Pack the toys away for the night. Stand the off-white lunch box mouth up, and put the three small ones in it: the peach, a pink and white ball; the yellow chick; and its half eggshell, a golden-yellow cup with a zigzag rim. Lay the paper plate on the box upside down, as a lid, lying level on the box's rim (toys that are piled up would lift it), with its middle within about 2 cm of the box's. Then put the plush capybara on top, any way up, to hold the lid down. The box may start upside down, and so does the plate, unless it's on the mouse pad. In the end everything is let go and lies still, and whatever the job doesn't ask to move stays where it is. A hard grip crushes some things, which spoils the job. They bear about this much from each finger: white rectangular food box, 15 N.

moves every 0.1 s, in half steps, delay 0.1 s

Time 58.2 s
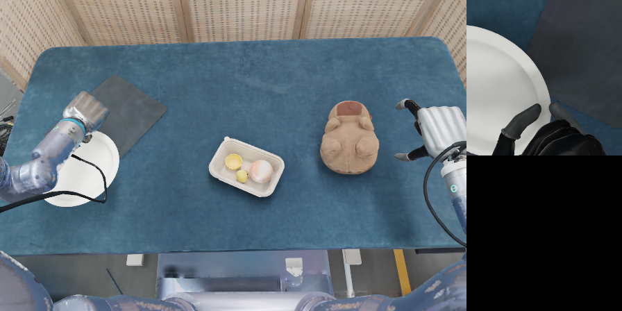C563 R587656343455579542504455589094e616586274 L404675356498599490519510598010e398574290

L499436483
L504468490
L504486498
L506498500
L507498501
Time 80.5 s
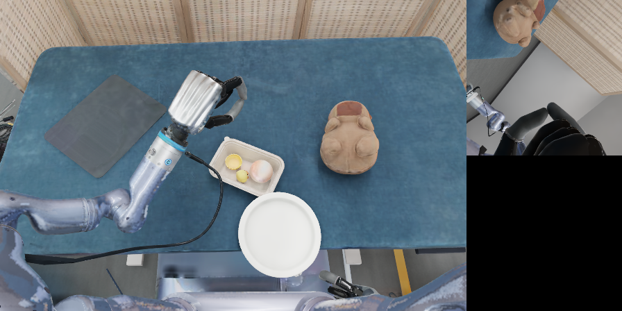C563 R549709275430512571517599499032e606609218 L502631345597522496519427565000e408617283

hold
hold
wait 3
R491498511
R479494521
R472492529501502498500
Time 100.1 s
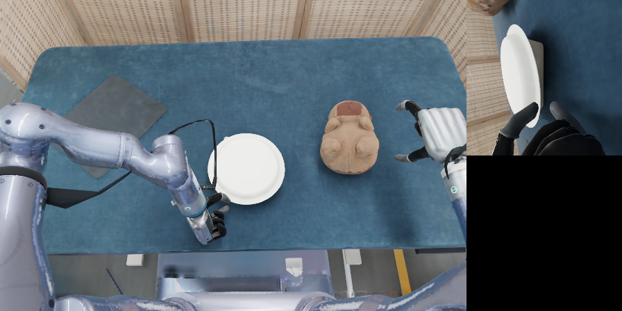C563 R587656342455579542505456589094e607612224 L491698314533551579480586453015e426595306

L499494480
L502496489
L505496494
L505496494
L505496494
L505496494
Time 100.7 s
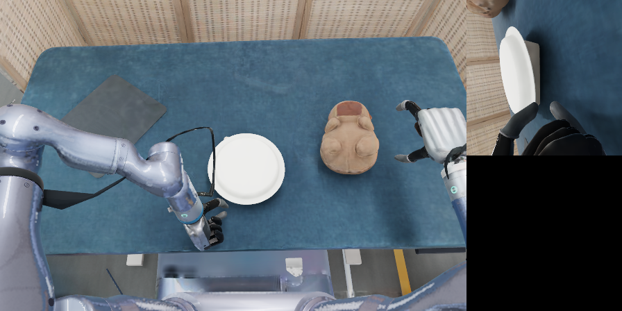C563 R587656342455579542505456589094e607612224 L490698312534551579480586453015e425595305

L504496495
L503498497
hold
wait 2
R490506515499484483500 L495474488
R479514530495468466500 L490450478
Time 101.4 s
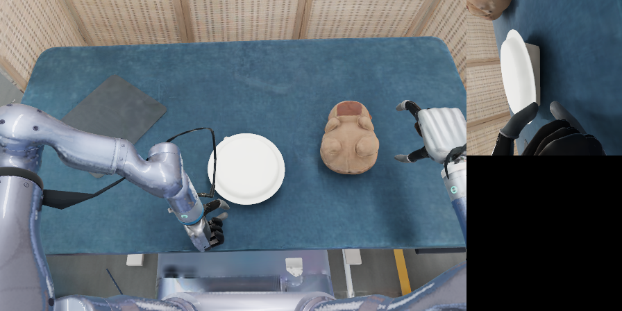C563 R587657343456581540500456590094e609610228 L491696311534551579481586453015e422592305

R471516539494460458500 L459432483500494500514
R471518539494458455500 L430424498500488500514
R471520539494458455500 L399428515500478503525
R471518539494458455500 L388434527500472503520
R471518539493458457500 L382436532500470503528
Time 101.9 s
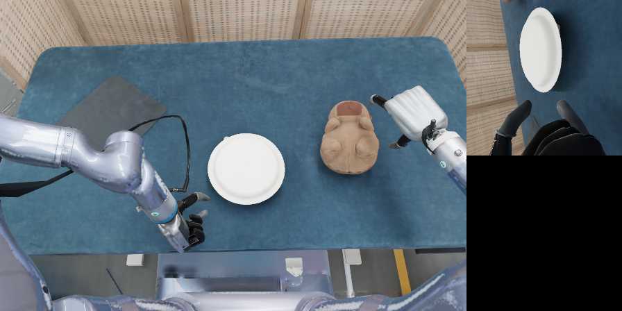C563 R580662353478595523454469584094e618598249 L474678311524551582487586450040e408578298

R473518540493458457500 L382436532502468501521
R473516540494458455500e490448600 L382436532502468501528
R471516539497458455500e478450598 L380436531500468500521
R474518541498458453500 L387440529499468502525
R473518540494458455500 L387444534500468503518
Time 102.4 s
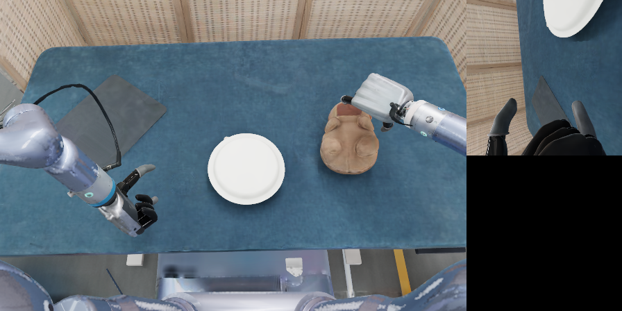C563 R573667363509599515422497562094e614585274 L447662317504552586500586448081e393562280

R470514540494458455500 L417458528502476501516
R471514539496456456500 L436470521500480503510
R474514536495460461500 L465486512500490503506
R477514533495464464500 L481494510
R483510517497478479500e463496534 L492500506
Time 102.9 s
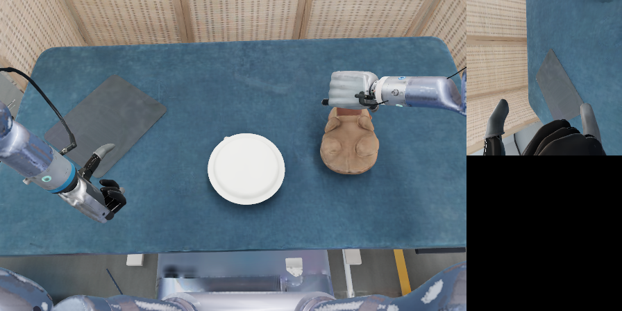C563 R567670373537591517411530533094e601576295 L435656320494551586505586449095e390555271

R493504502501492493500e492504506 L492500506
R503502497 L492500506
R504500498 L492500506
R506500500 L495500503
R506500500
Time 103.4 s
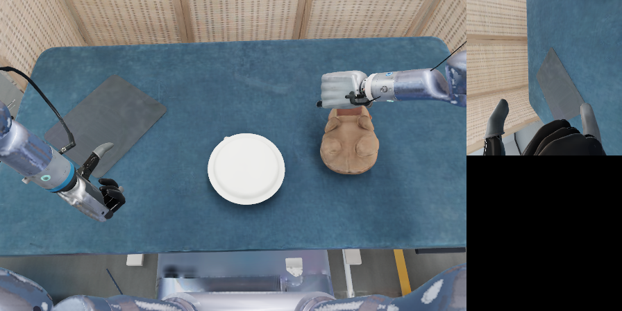C563 R565671373539590519410533530094e597575298 L435656321493551586505586449095e390555271

hold
hold
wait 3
R507524501
R517548502
R520564499
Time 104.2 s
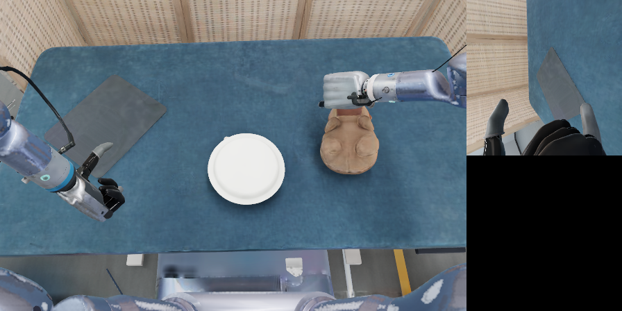C563 R568675374540590519411533530094e597579298 L434656321493551586505586449095e390555271

R517564499
R511552496
R505538497
R501518498499500502460
R498510496499500502460
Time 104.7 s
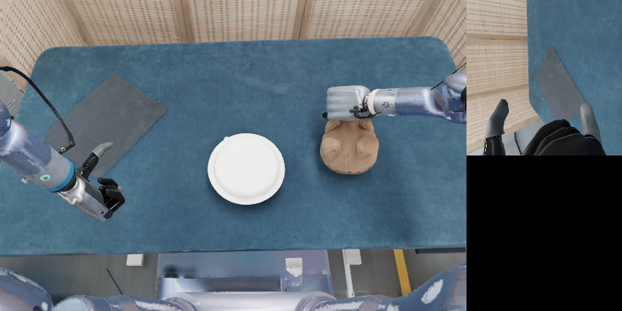C563 R572685374540590519411533530084e596589298 L434656321493551586505586449095e390555271

R495506496499498502460
R494506495499498502460
R494504495498500499460
R494504495498500499460
R495504496
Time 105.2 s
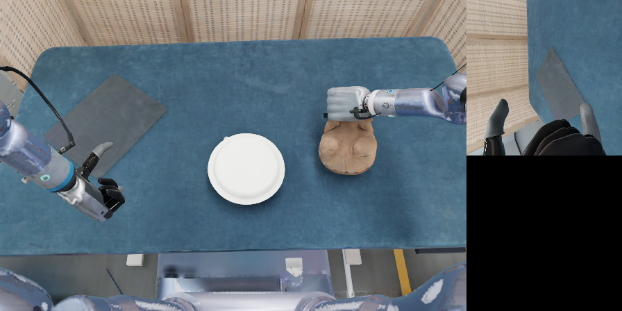C563 R572686374540590519411533531082e595590298 L434656321493551586505586449095e390555271

R497504497
R497504497
R497502497
R497502497
R497502497
R497502497
R497502497
R497480497
R497456497
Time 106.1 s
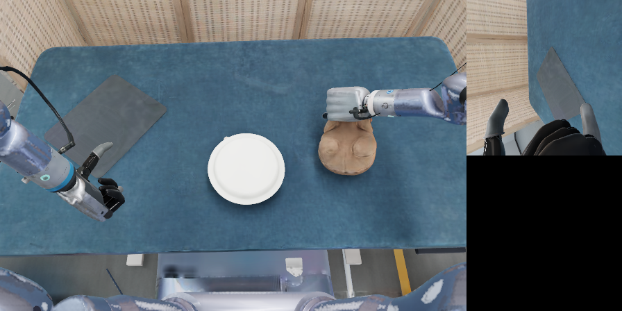C563 R571685373539590518410533530082e596588298 L434656321493551586505586449095e390555271

R497440503
R498434509
R467446498
R441454491
R420464486
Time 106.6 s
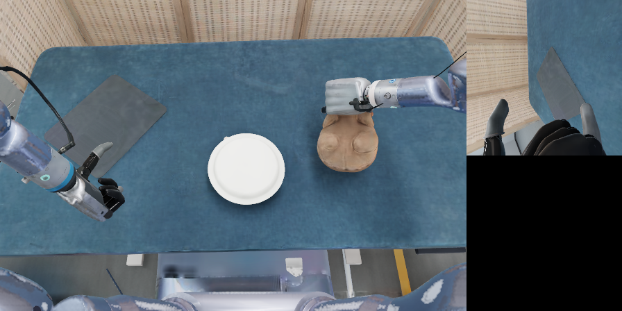C563 R564674370540590517410534529081e597577298 L434656321493551586505586449095e390555271

R416466487
R413470485
R411470483
R413470485
R411470483
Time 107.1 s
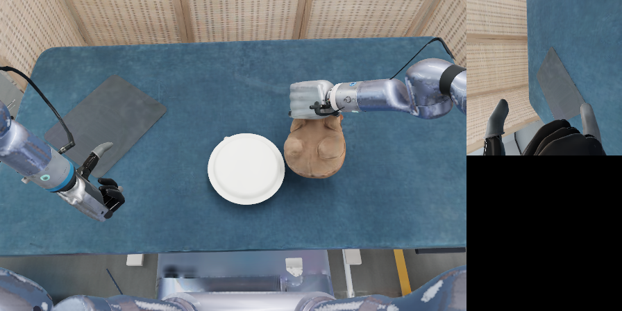C563 R542668364540590518410534529081e593569300 L434656321493551586505586449095e390555271

R411470483
R409472482
R408474481
R408474478
R408472478
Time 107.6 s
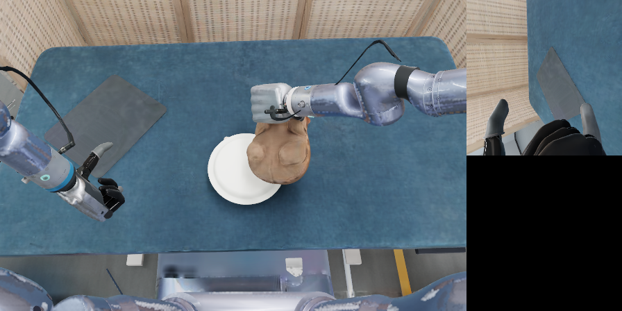C563 R520663358540590518411534530081e582565305 L434656321493551586505586449095e390555271

R405472478e420470518
R416484480e425478516
R431496488505494497490
R464518492
R486530501
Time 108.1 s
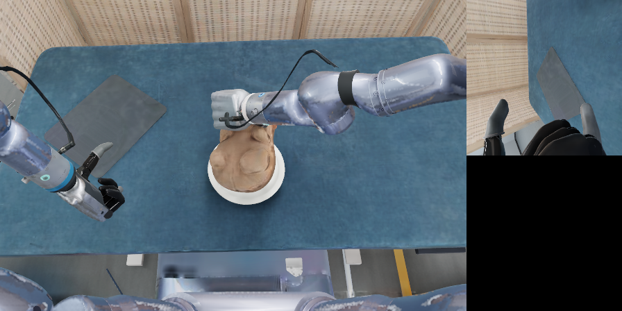C563 R502662352540590518410534528081e568564309 L434656321493551586505586449095e390555271

R500520506
R500502506
R499492507
R499494507
R499494507
R499494507
R500496506
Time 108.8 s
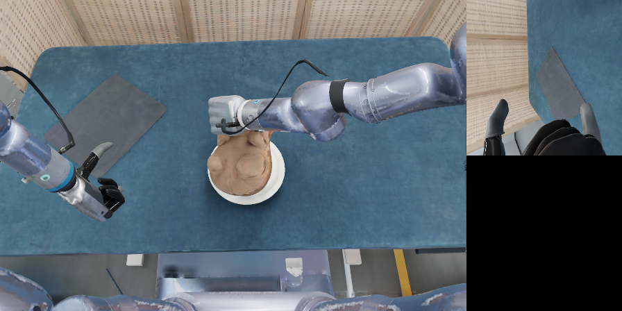C563 R502665352540590518410534529081e567567310 L434656321493551586505586449095e390555271

R502496504
hold
hold
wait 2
R500508500
R502514501
